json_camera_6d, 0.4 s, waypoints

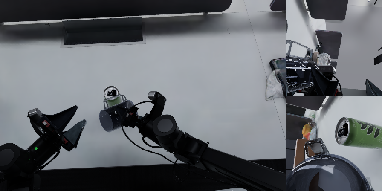R -54 55 709, -73 -38 57, 46 33 82, 73. L -181 60 629, 65 -67 36, -2 -49 -87, 87. Camera 864, -2 -40 -91
{"right": {"position": [-0.054, 0.055, 0.709], "rotation": [0.502, -0.863, 0.061, 0.464, 0.329, 0.822], "gripper": 0.073}, "left": {"position": [-0.181, 0.060, 0.629], "rotation": [-0.764, -0.554, 0.332, -0.025, -0.488, -0.872], "gripper": 0.087}}

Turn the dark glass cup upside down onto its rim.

{"right": {"position": [-0.057, 0.081, 0.726], "rotation": [0.294, -0.944, -0.150, 0.681, 0.097, 0.726], "gripper": 0.032}, "left": {"position": [-0.179, 0.064, 0.634], "rotation": [-0.749, -0.553, 0.364, -0.034, -0.517, -0.855], "gripper": 0.088}}
